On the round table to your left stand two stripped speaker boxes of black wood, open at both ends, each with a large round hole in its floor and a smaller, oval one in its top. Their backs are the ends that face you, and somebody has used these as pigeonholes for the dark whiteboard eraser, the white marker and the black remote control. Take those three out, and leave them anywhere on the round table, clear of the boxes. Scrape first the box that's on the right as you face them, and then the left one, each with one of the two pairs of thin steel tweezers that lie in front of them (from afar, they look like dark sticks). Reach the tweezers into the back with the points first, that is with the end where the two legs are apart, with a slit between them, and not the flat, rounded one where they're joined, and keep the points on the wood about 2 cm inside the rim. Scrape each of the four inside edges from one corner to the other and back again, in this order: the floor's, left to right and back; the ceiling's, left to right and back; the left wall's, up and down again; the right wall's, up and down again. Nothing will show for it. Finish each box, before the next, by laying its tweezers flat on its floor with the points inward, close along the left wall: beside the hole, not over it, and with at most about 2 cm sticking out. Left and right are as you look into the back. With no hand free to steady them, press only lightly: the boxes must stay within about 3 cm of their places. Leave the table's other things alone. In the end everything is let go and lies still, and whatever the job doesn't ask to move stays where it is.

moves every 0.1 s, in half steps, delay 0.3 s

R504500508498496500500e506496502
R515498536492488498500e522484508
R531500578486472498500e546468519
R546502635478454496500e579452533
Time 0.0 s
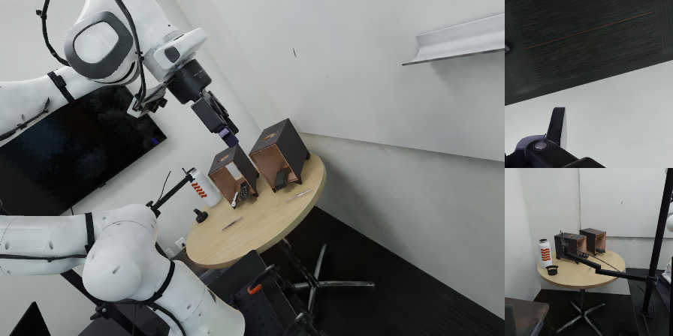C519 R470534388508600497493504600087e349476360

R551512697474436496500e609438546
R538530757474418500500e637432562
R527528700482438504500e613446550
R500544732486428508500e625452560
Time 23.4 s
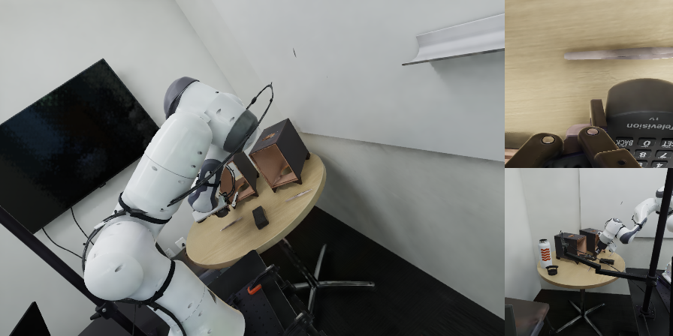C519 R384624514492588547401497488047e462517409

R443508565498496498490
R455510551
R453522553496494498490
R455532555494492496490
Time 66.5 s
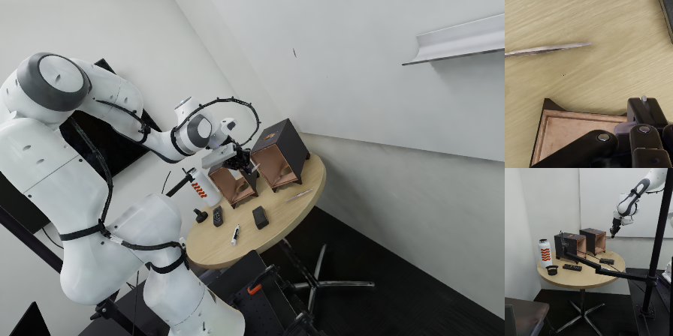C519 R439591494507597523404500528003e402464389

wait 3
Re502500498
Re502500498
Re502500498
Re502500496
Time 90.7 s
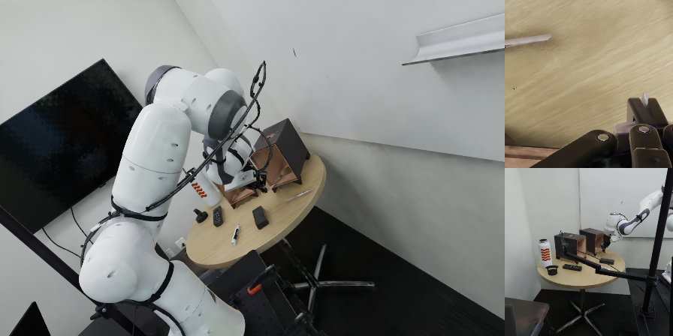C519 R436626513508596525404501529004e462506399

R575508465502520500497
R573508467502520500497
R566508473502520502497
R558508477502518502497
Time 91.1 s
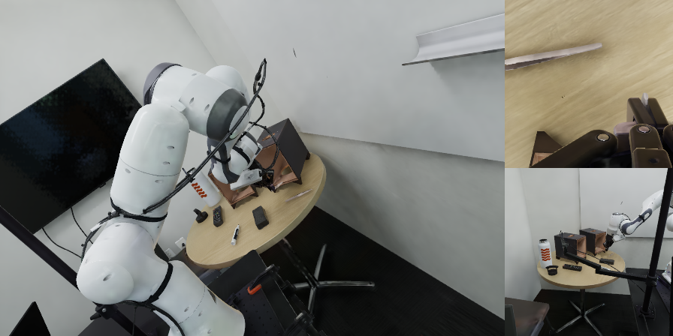C519 R447626508511596524407502537004e463505394

R542506485502514504497
R528506494502512504497
R508508504502506504497
R494510512502500502497
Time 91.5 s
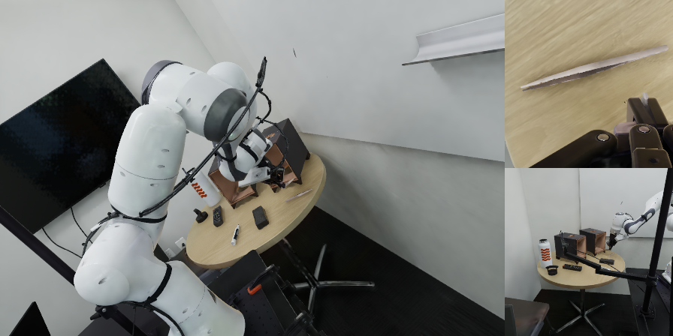C519 R457626503514596523411502545004e465505389

R470518524502492502497
R447526535502484504497
R429528539500480504497
R421528541500476502497
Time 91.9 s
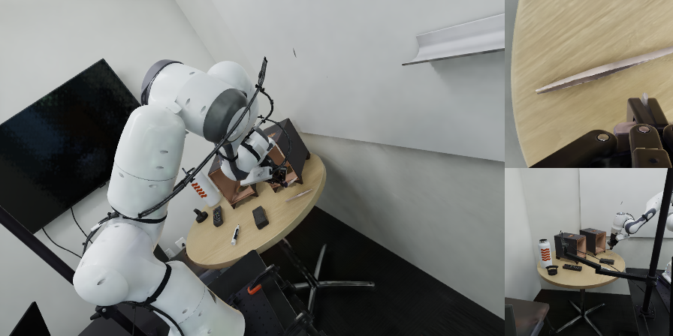C519 R459626502514596523412501547004e465505388

R425528543500476502497
R437526541500478502497
R451526539502482502497
R473526532502486502497
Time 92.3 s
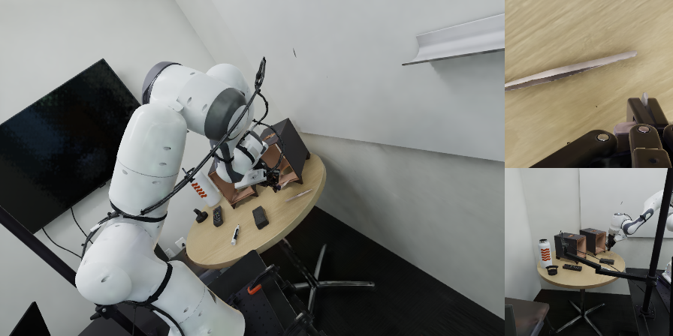C519 R449627506512597523409502541004e463505392

R478524528502488502497
R480524526502488502497
R478522526502488504497
R476522526502490504497
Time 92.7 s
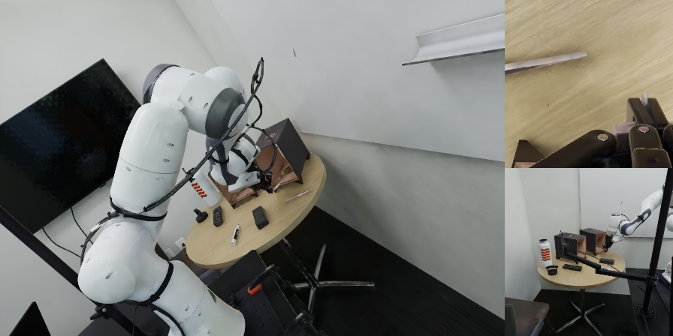C519 R442627509511597524406502535004e462505397

R476520526502490504497
R480520524502490504497
R478518522502492504497
R478516522502492504497
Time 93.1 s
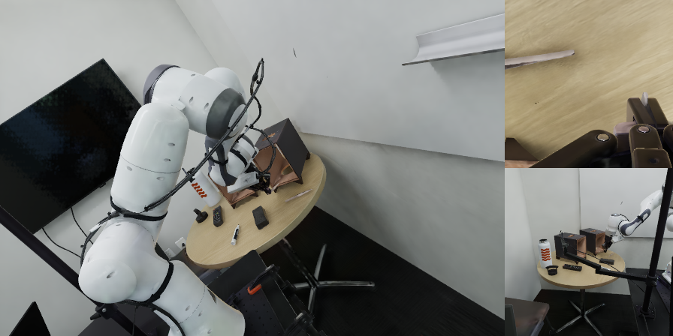C519 R440628510510597524405502532004e462505398

R480516520502492504497
R484516520502494504497
R488516518502494504497
R490516518502494504497
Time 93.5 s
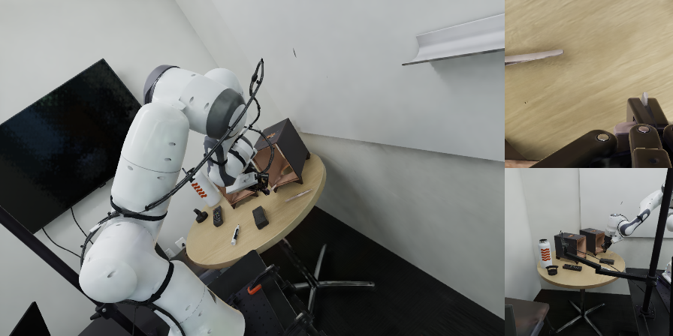C519 R438628510510597524405502531004e461506399

R490516518502494504497
R490516518502494504497
R490516518502496504497
R492514514
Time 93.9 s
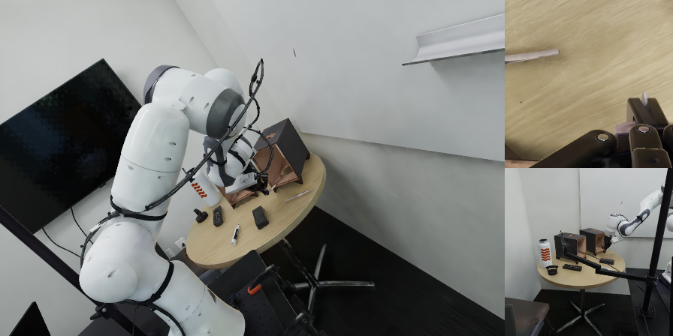C519 R437628510510597524405502530004e461506399

R496512510
R498508504
R502504500
hold
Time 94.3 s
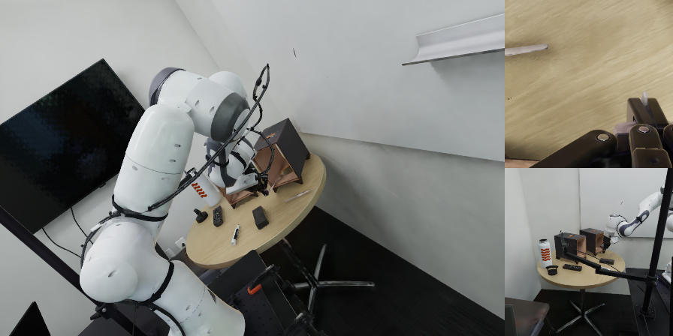C519 R436629512508596525404500528004e463508400

R502500496
R502500496
R502500496
R502500496
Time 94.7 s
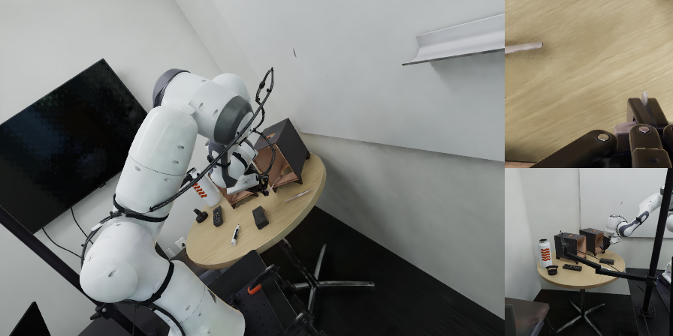C519 R436630513507596525404499528004e463510400

R502500496
R502500496
R502500496
R502500496
R502500496
R502498496
R502498496
R502498496
R502498496
R502498496
R502498496
R502498496
R516486490502502498497
R532472482506502498497
R538448479522506492497
R540426481536508489497
R518414490548510487497
R496410492550512487497
R478410498550510487497
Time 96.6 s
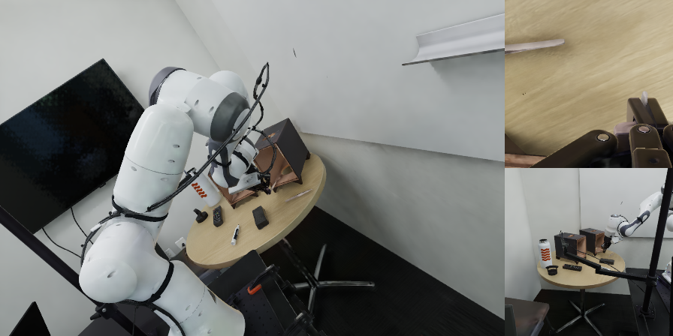C519 R439629512509596527404502528004e463508399

R470408504550510487497
R472400508540502487497
R480394506532496484497
R492400504518492484497
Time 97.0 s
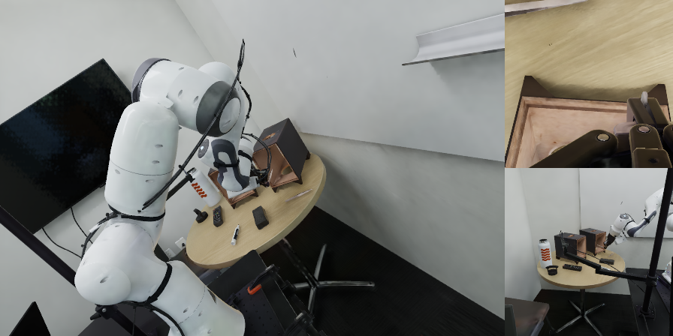C519 R442618511520585549406504533004e461500390

R500410502510490484497
R502428502506492488497
R500442502504492492497
R498456502502494496497
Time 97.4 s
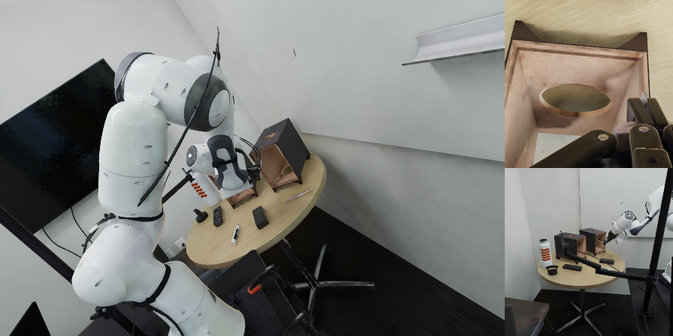C519 R438608512524576560405506530004e459495386

R498464502
R498470502
R496472504
R496474504504498504497
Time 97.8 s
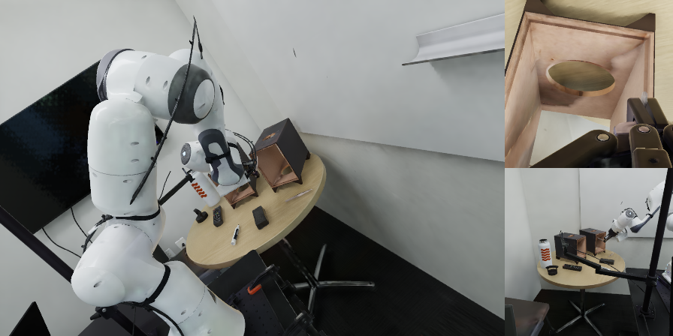C519 R439603512527574561405512528004e454489385

R496474504504498504497
R498476504
R498484502
R498492500
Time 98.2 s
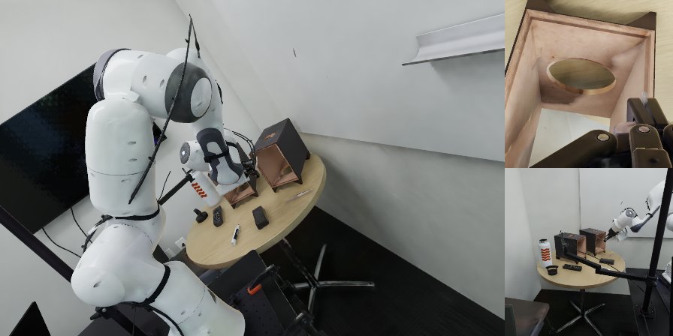C519 R439602512527574561405512528004e454489385

hold
hold
hold
hold
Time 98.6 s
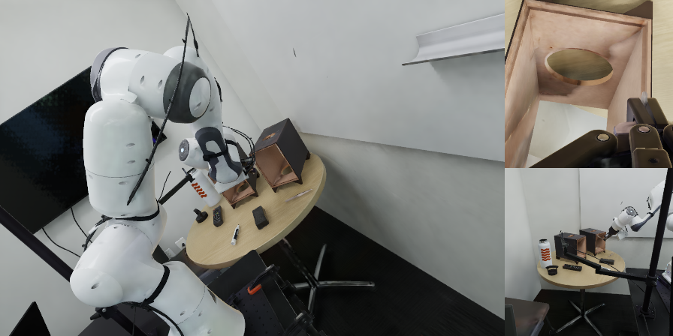C519 R439599512526574562404511527004e454488383

hold
R504490498500496498497
R506480494498494496497
R526476484498504504497
R546474473500516512497
R570472471504524518497
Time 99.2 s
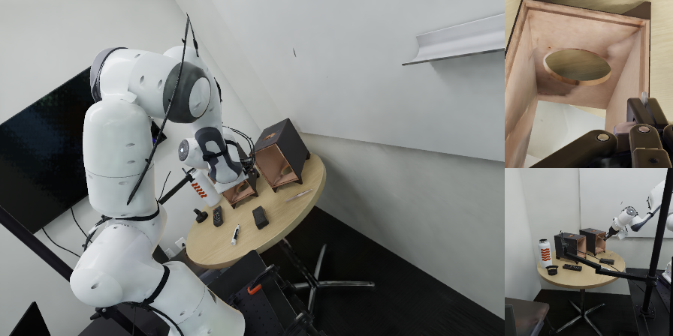C519 R438599512525574562404511527004e454488383

R584470473506530522497
R588472475506530524497
R584474477504528524497
R572478483504524520497
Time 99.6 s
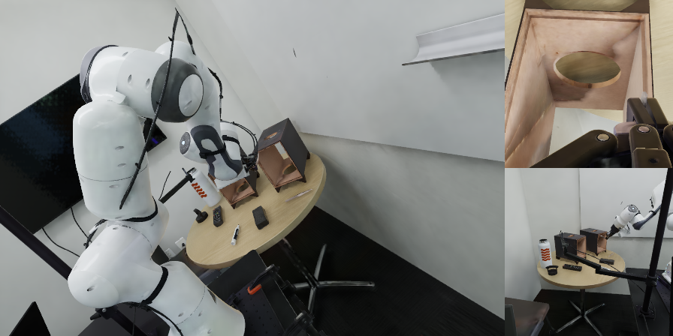C519 R443596509525576560405506531004e452486379

R562480489504520516497
R536492505506512510497
R516502522508506506497
R484506524504496494497
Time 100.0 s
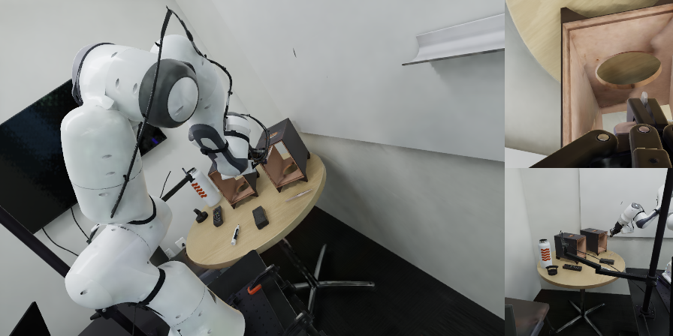C519 R456594503524578557412493546004e453485371

R462506523502490484497
R442506531500482478497
R431504535500480474497
R429502539500476470497
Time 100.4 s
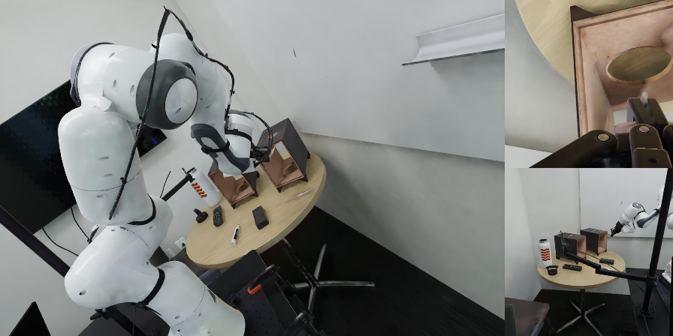C519 R458593503524578557413492548004e453485370

R431500539500472468497
R441498537500476470497
R453496535500480474497
R470502530502488484497
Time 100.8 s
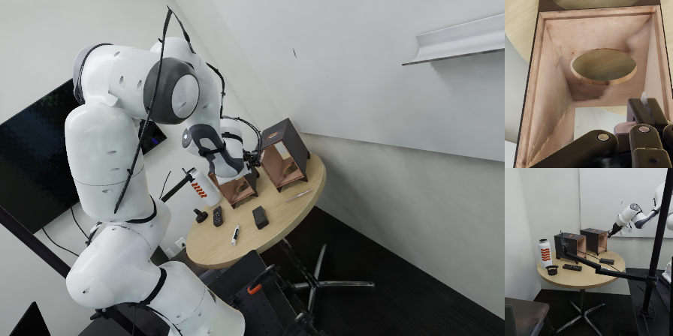C519 R447594507525576560406504535004e452485376

R482508528506492496497
R502522524508500504497
R518536524508506510497
R524562520504504516497
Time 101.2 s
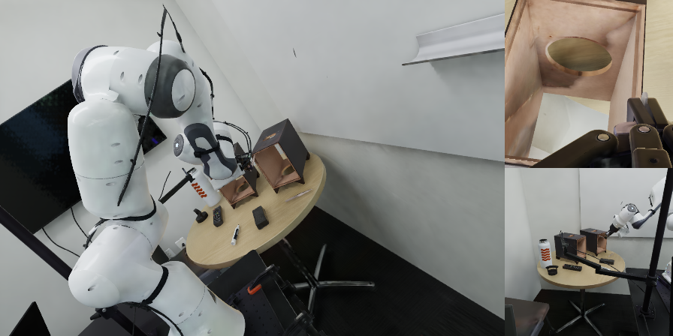C519 R438594511526574562404513525004e449483381

R526584518500502520497
R520588516498498522497
R510598514490494524497
R504598514486492524497
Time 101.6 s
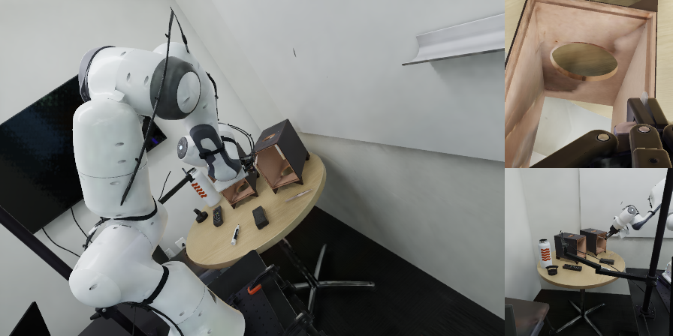C519 R441598510526575561404512526004e452486382

R500596514482492522497
R496582516484492520497
R488572518486494514497
R482564516490494510497
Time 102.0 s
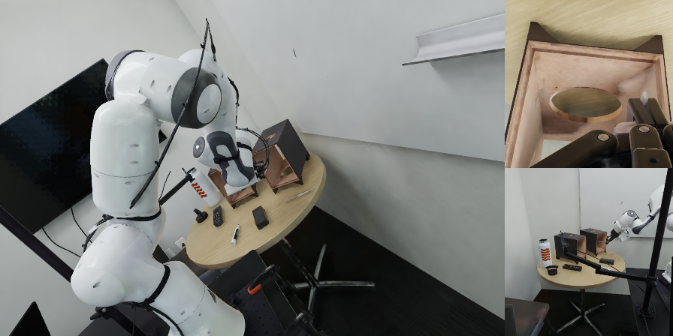C519 R444610509518580557403504525004e458493384

R478560514490494508497
R478556512490496506497
R482554510490496504497
R484552510492496504497
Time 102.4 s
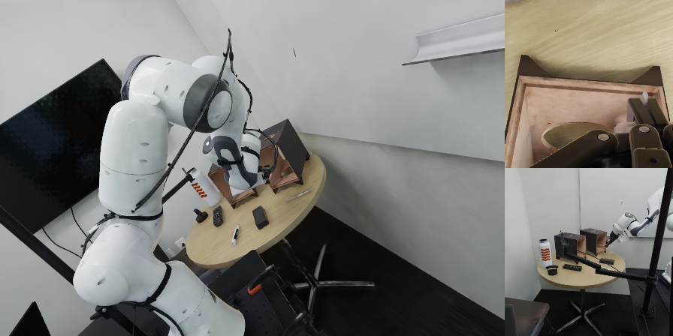C519 R445616509513584552403500524004e460497388

R488548508492496502497
R488550506492498502497
R486550502490498500497
R486550502490500500497
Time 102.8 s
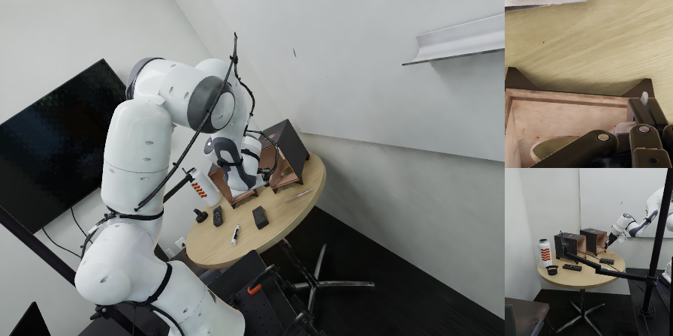C519 R443619510511586550403499523004e460498390

R488546502492498500497
R490540504494498500497
R492538502
R494538502
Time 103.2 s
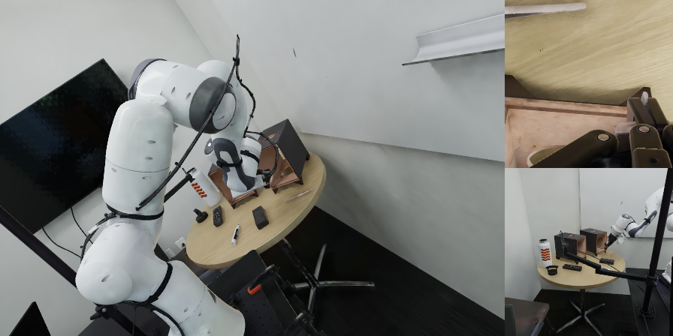C519 R442621510511587548403500522004e460499392

R494538502
R492534504
R492524506
R496512504
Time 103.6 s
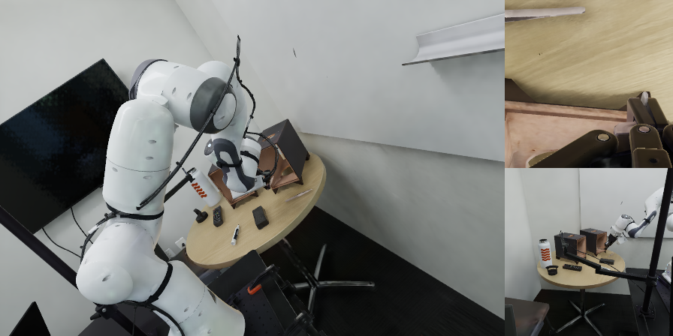C519 R442623510511588547402501522004e460500393

hold
R504496500
R504494498
R504494498
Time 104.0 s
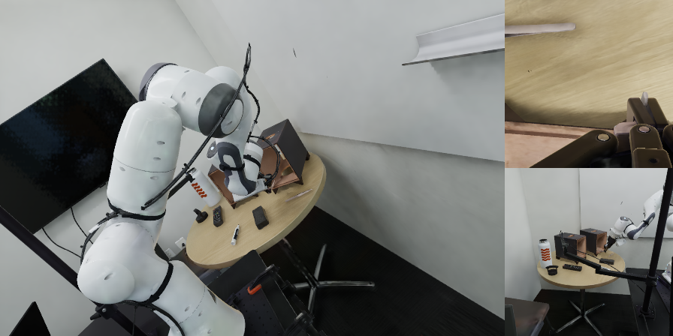C519 R440627511510589545402500522004e462503394

R502494498
R502494496
R502494496
R502494496
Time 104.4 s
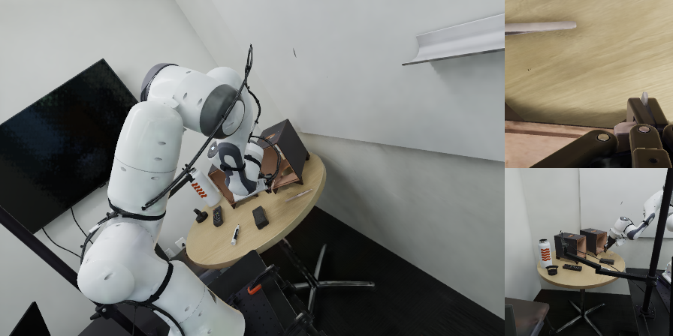C519 R441627511510589545402500521004e462504394

R502494496
R502494496
R502494496
R500494496
R498496496
R496496496
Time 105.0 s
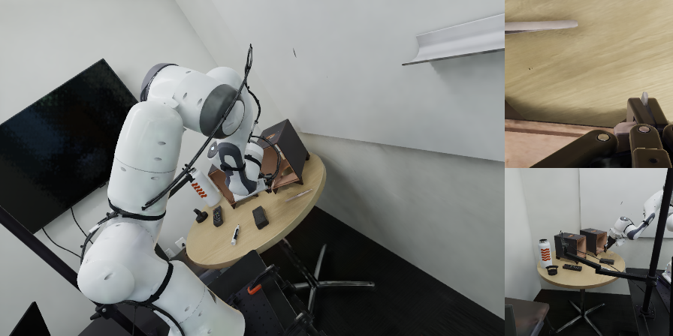C519 R441627511510588546402500521004e462504394

R494498496
R494498498
R496498498
hold
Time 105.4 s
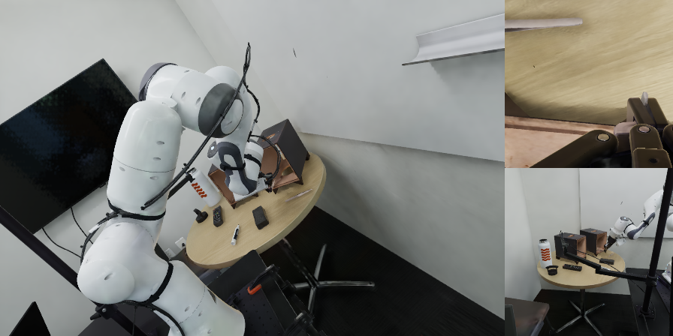C519 R442626511511588546402501521004e462503394

hold
hold
hold
hold
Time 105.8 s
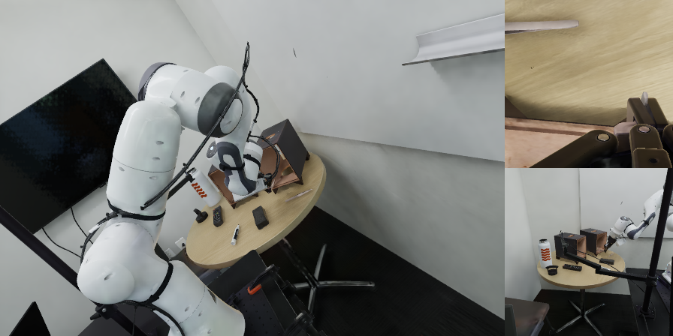C519 R441626510511588545402501521004e462503394

R508492490500506502497
R518482478500512502497
R516464478514514498497
R508448482526514492497
R496440490536514487497
R488440496540512487497
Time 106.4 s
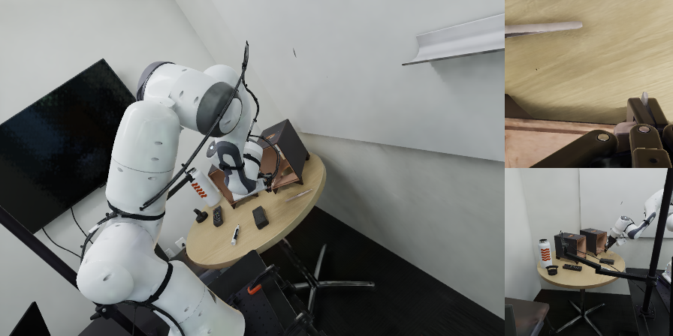C519 R442625510511588546403500525004e462502392

R488438504540512483497
R488434510540510483497
R490428512532504482497
R494420514522498482497
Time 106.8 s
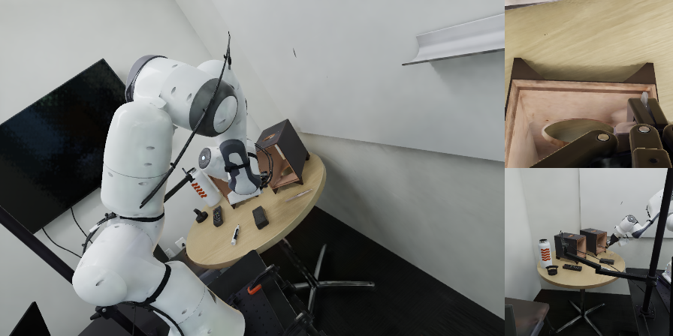C519 R441617508519577560404500530004e462499385

R502428514512494482497
R510434512506492482497
R516450510502492482497
R514460508498494484497
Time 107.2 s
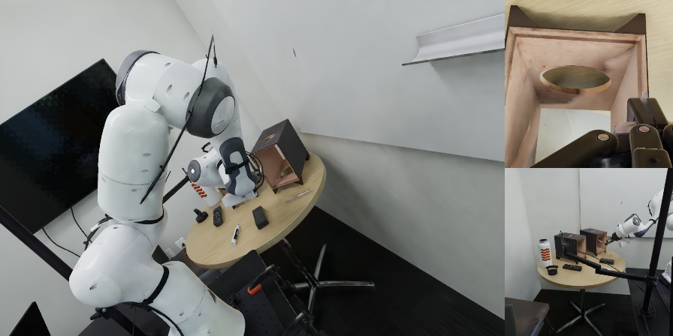C519 R438607508524566571405503530004e461496380

R512472508498496488497
R512480508498498492497
R512484508
R512488508
